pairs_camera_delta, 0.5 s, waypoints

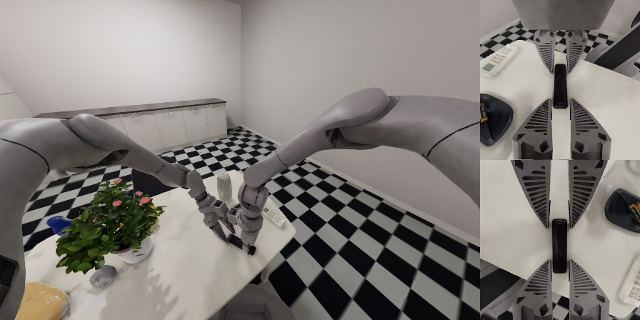R 41 390 607, 1 84 54, 47 -48 74, 46. L -50 368 649, 48 85 24, -47 48 -74, 48. Base. Camera 678, 0 -84 -54

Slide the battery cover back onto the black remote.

R: position x=-2 y=+1 z=-3 rotation rx=-0.3 ry=+0.2 rz=+0.6 grip=+2 | L: position x=-3 y=-1 z=-1 rotation rx=+0.0 ry=+0.1 rz=+0.0 grip=+3 | base forward=+0 left=+0 turn_left=+0.0
